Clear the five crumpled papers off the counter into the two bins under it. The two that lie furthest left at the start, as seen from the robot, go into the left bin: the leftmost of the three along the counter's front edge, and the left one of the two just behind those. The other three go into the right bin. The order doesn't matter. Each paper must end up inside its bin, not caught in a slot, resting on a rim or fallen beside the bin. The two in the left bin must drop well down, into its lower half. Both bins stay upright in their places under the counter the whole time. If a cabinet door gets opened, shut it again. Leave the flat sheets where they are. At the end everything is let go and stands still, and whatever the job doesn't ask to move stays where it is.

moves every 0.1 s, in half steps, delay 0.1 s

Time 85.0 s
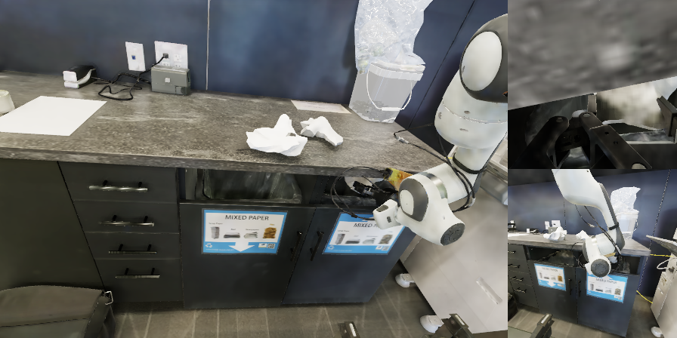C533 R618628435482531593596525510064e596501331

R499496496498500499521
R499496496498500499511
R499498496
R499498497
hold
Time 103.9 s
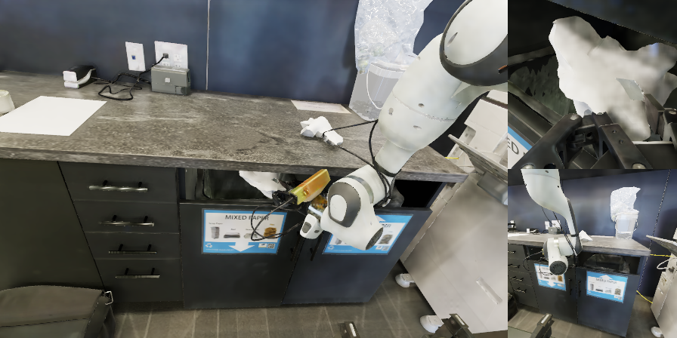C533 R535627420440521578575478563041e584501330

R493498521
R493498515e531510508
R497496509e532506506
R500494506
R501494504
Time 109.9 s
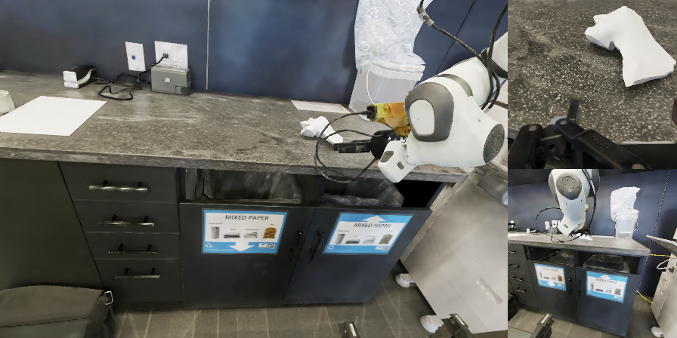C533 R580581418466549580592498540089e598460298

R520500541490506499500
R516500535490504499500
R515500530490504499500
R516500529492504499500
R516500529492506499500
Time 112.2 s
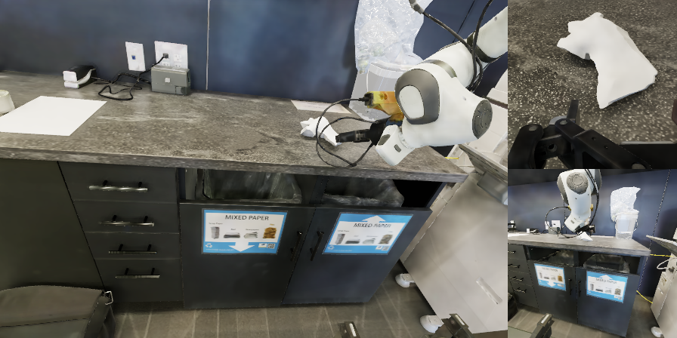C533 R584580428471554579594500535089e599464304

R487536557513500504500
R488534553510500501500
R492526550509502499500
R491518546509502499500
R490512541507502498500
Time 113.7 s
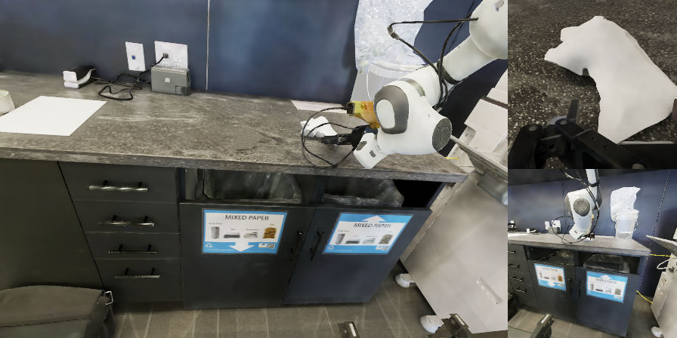C533 R579589443468549581593502536089e600475316

R503500505
R501500504
hold
hold
hold
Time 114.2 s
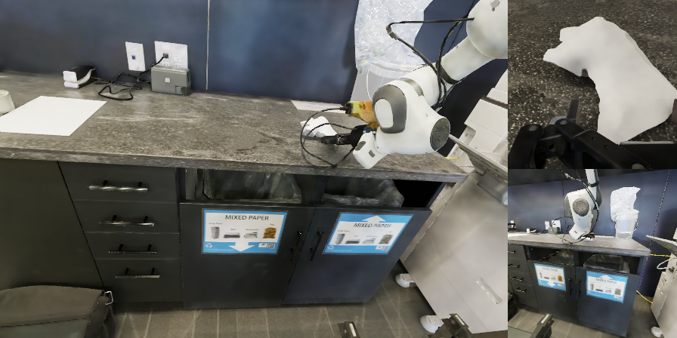C533 R579589443469549582593500536089e599476316

hold
hold
hold
hold
hold
R500500500501500503460
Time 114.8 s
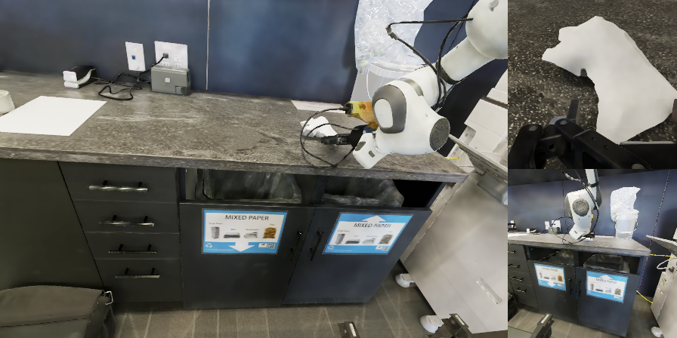C533 R579589443469549582594500535089e598476316

R500500500501500503460
R500500500501500503460
R500500500502500501460
R500498500502500501460
R500498500502500501460
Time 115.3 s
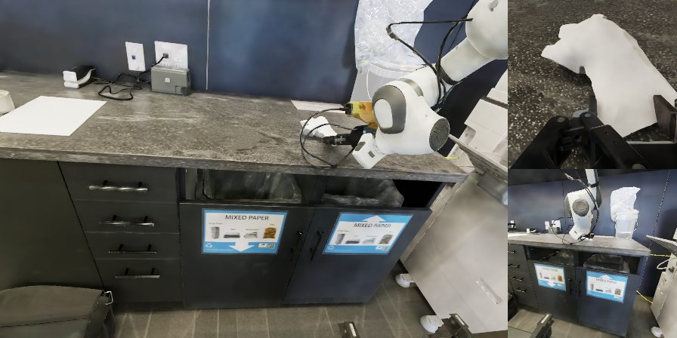C533 R579589443470549582594500535057e598476316

R500498500502500501460
R500498500502500501460
R501500498500500500460
R501500498500500500460
R501500498500500500460
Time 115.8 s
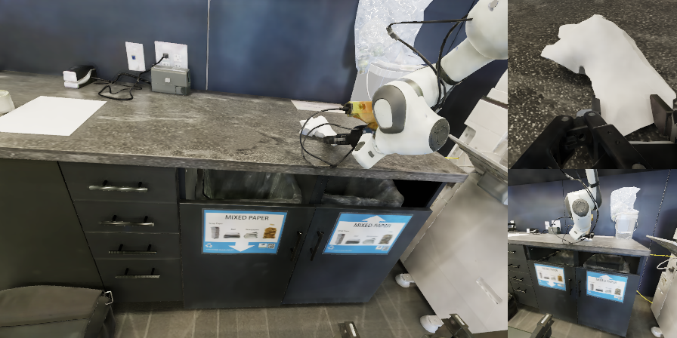C533 R579589443470548582594500535052e598476316

R501500498500500500460
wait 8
R496492475502494501490
R491484451504490499490
R486478423507484498490
R481470401507480498490
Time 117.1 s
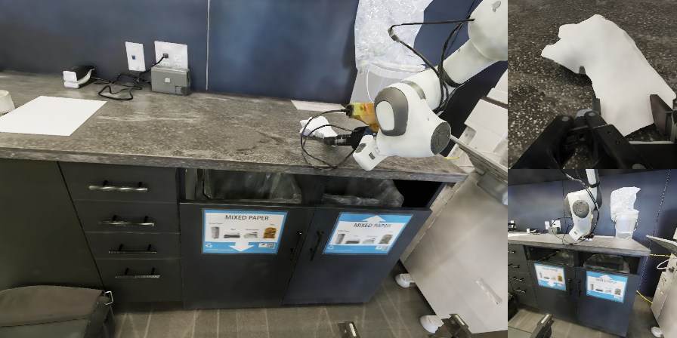C533 R579589442468547583593499536052e599475315

R476462390507478498490
R474458384509478499490
R472460383509478497490
R471464380509478497490
R471470380509478499490
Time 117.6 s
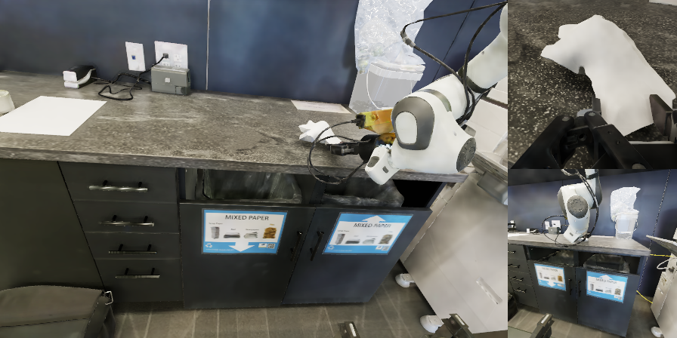C533 R576587425460543581589496546051e600466307

R471476380511478499490
R471480380511478499490
R472484383509478499490
R472488383509478499490
R471488387509478499490
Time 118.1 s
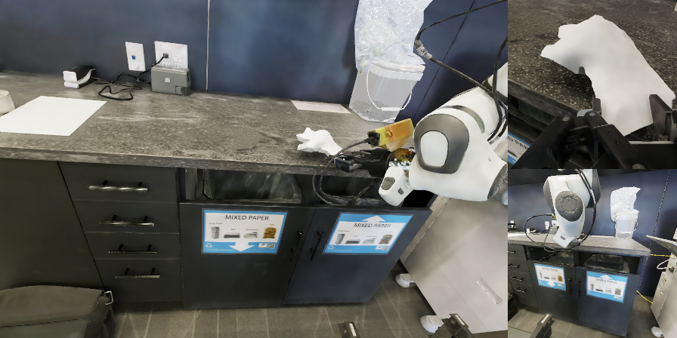C533 R572586406451538579583492555051e600460298

R473494387509478499490
R472498389509478499490
R474502390509478499490
R473508392509480499490
R474514396509480499490
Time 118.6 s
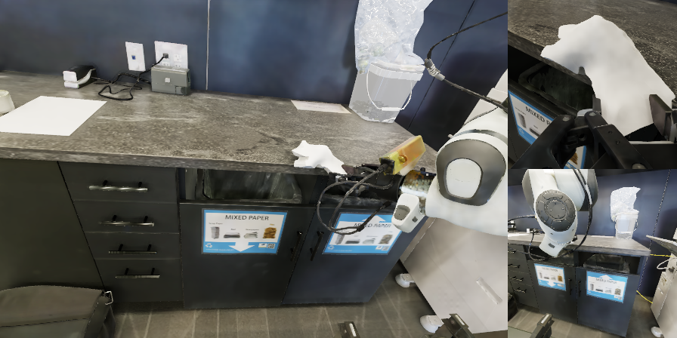C533 R567588388443533575576488563051e601457293

R474516401509480499490
R474528409507480498490
R472542415507480498490
R476542435504484499490
R471560454500486500490
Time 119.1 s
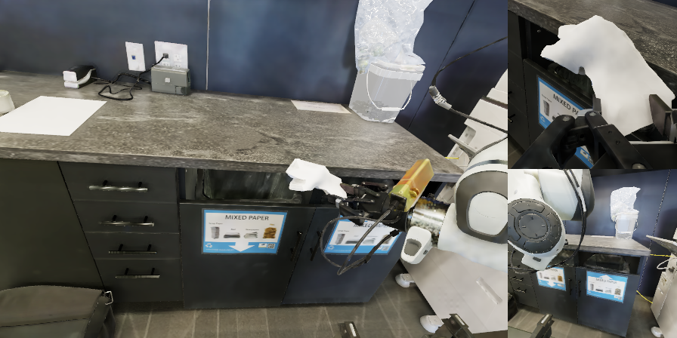C533 R563593371437530571570483570051e602458294

R465576471499486497490
R472564484498488499490
R465570509498490499490
R458576530498492499490
R458570537498494499490
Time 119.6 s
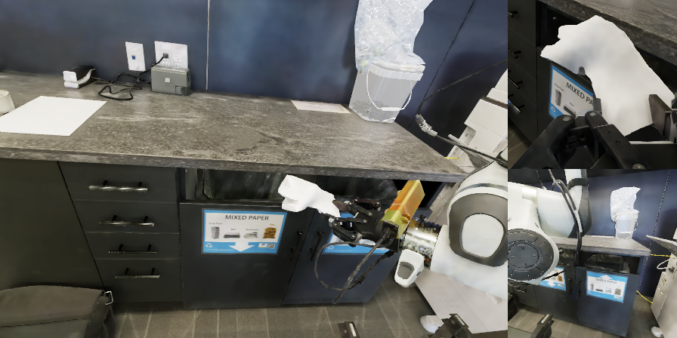C533 R559602367434531569567481572050e604464303

R453572552
R450572561499498502490
R450570572
R448570578499500502490
R449570582499502502490
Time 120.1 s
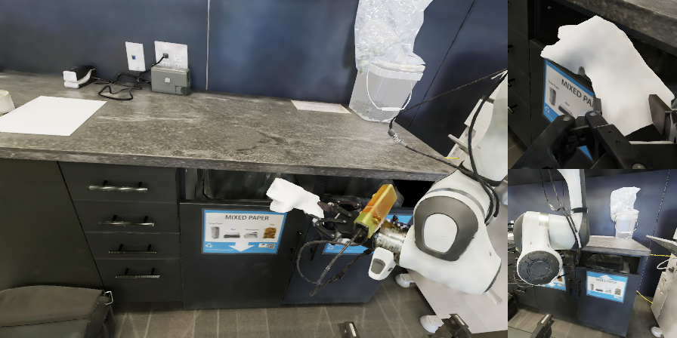C533 R554612376435530570567480571050e603474314

R452564573
R452564574497500501490
R452562579498502499490
R461554565
R458552568498500499490
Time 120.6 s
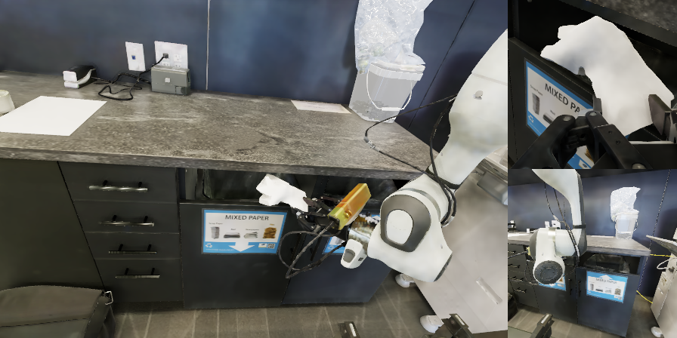C533 R548620390437527573570479568050e601484323

R456550574500502500490
R462542561
R458542568498502499490
R455542576497502501490
R461536565
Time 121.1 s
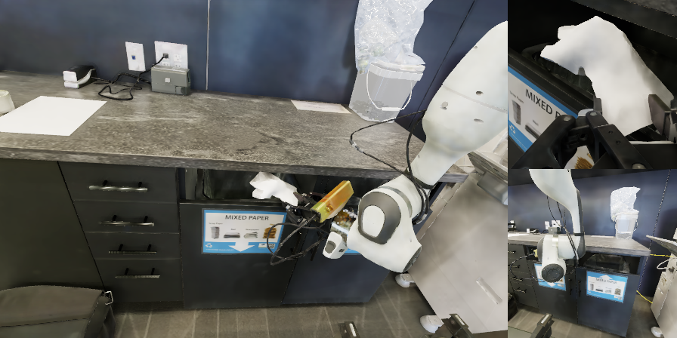C533 R543624402439524576572478565050e598492327

R460534569499502502490
R462530568
R463528566497504501490
R469524549
R469522542497502503490e497536514
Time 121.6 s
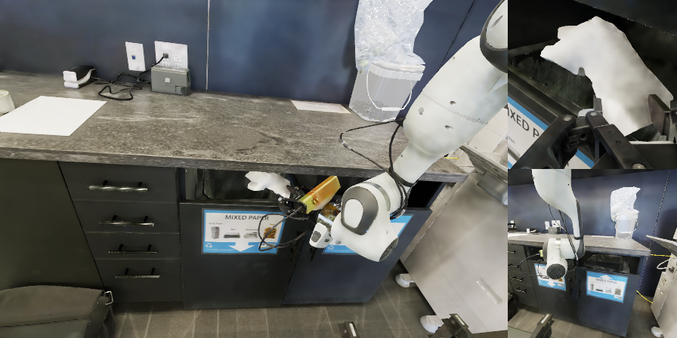C533 R540627412441522578574477563049e596499330

R473520537e502534511
R477520537
R482518536497502501490
R483516532
R484516528496502501460
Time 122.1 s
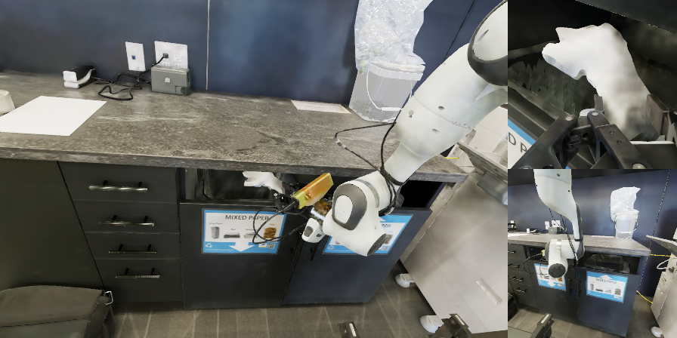C533 R537628419443520579576477561043e596503332

R483514526496500501461
R483514526496500501469e512526508
R500500500500500500474
R500500500500500500484
R501502496500500500495
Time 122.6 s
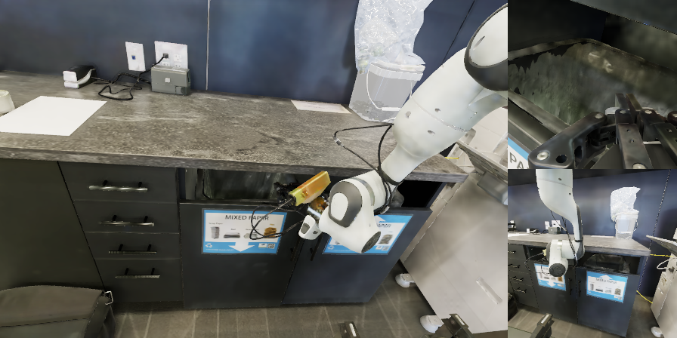C533 R537628422444519581577476559003e596505332

R493502496
R487502494
R485502493e482496498
R485500493e482496498
R487500494
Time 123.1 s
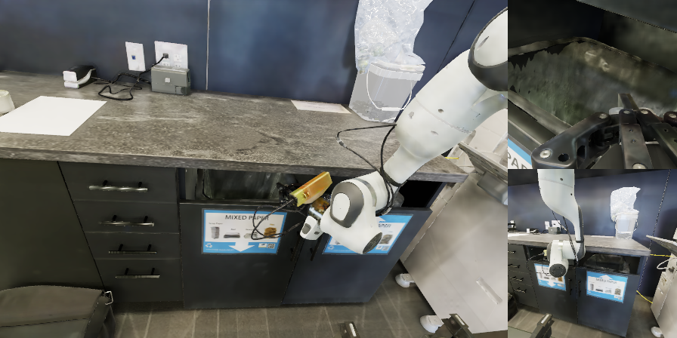C533 R538628422445519581577476559000e598505333

R491500497
hold
hold
hold
R501498503
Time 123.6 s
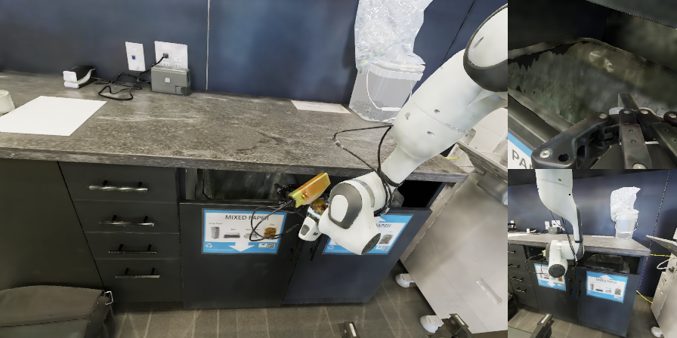C533 R536629421444519580577476560000e596505333

R501496503
R501496503
R501496503
R496492488495494496540
R491490472491490490540
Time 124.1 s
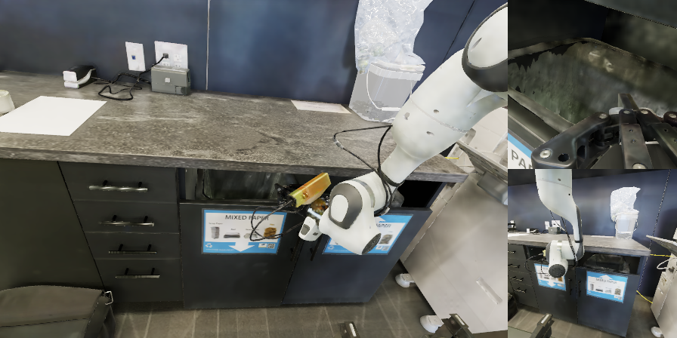C533 R537629422444519580577477559002e595504332

R495486446482486483540
R503482423478484478540
R516474404477482469540
R525468394479480463540
R524472411483482469540
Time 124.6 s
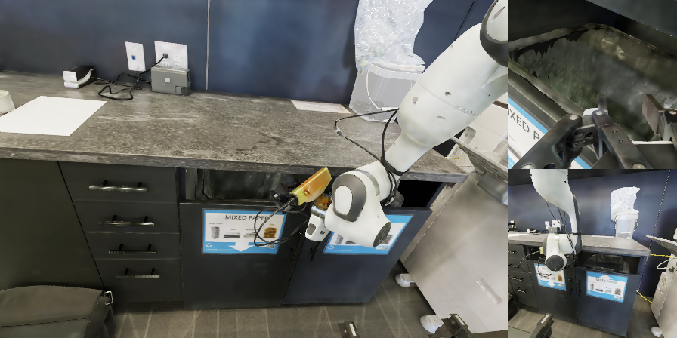C533 R537627414442532575571475566046e594496329

R528470412488480466538
R530474411490478461529
R534476410494474456520
R535472415497472453510
R534470425499468453500
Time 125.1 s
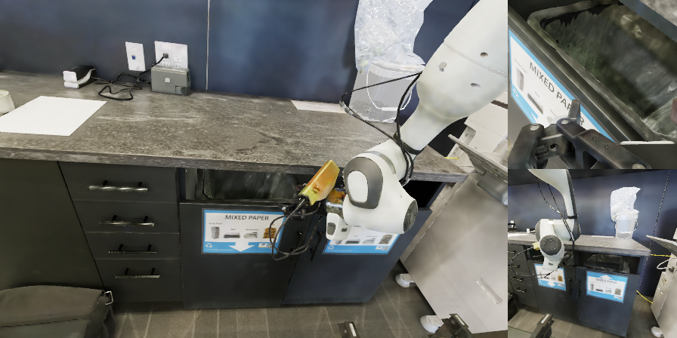C533 R542623401444550566559467574088e591482321

R531470434502468456500
R524478449503474465500
R522482455505474468500
R518490458504474470500
R520492460503474472500
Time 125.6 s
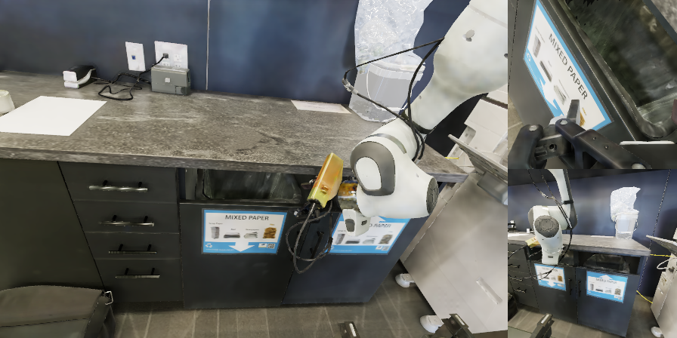C533 R546618393448561560541456580089e589473313

R515494467501478477500
R515494469503480478500
R514496471503480478500
R515496469504478476500
R517494470504476476500
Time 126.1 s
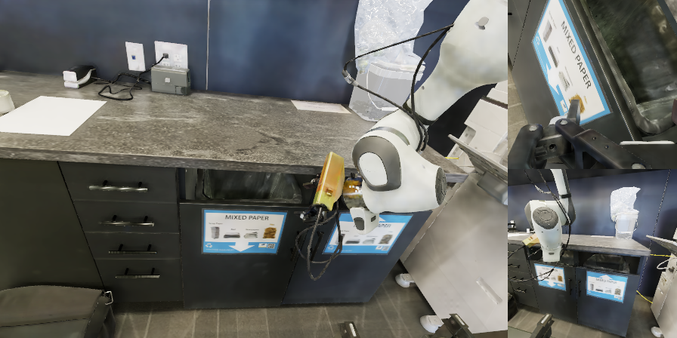C533 R548616389450566556529451582089e588470310

R515494473503480478500
R511496479501484484500
R508500482502488488500
R508504484501490490500
R510506484501490492500
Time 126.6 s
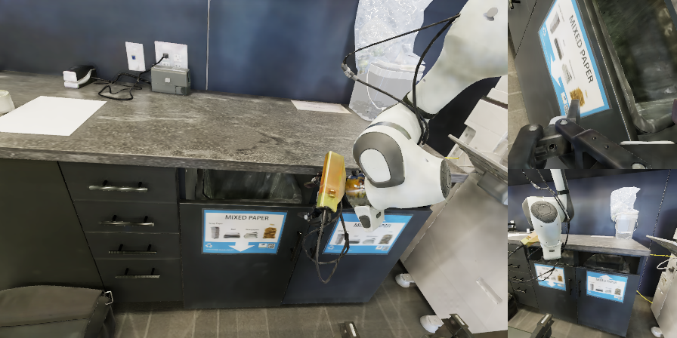C533 R549615388451568555521448583089e588468308

R509506486501490492500
R508504490500492494500
R504500493499496496500
R503498497
hold
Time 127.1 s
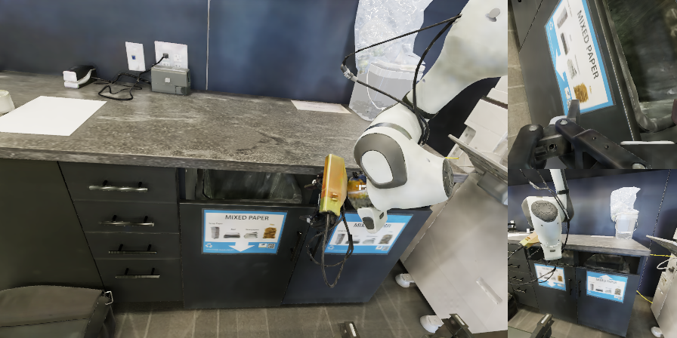C533 R550616386451570553515448584089e588468308

hold
hold
hold
hold
hold
hold
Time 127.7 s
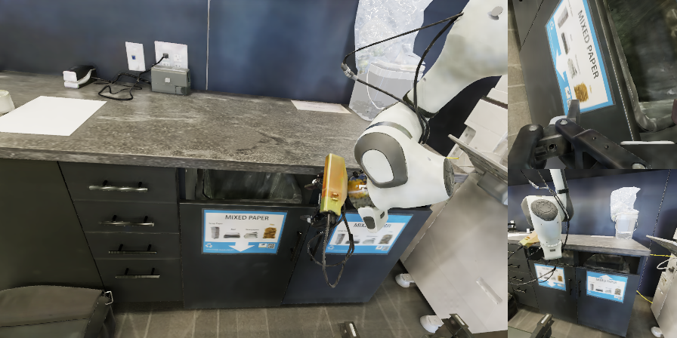C533 R550615386451570552515448584089e588467307

hold
hold
hold
hold
hold
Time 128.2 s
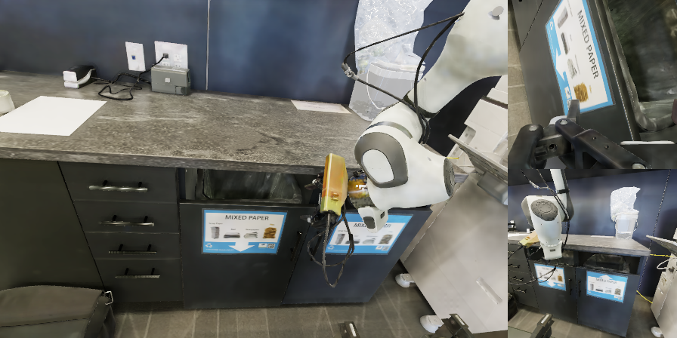C533 R550615386451570553515448584089e588467307

hold
hold
hold
hold
hold
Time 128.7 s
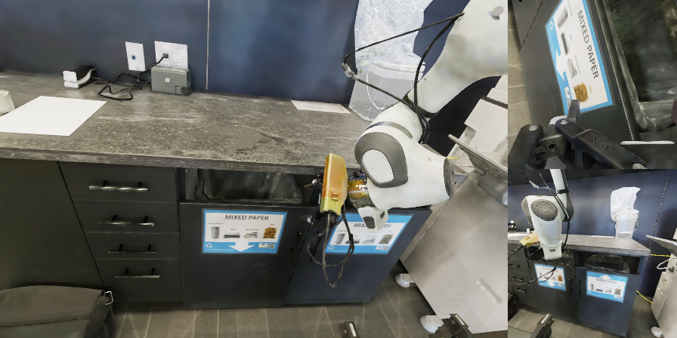C533 R550615386451570553515448584089e588467307

hold
hold
hold
hold
hold
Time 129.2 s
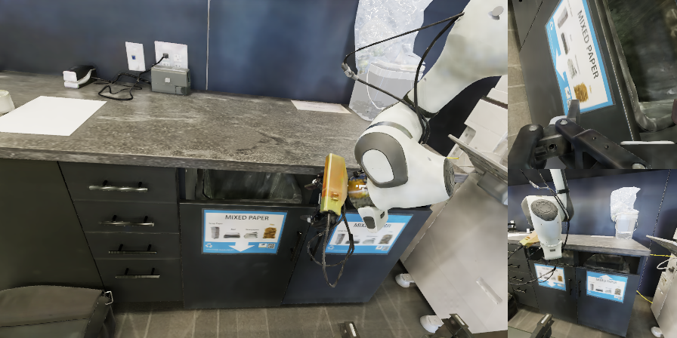C533 R550615386451570553515448584089e588467307

done
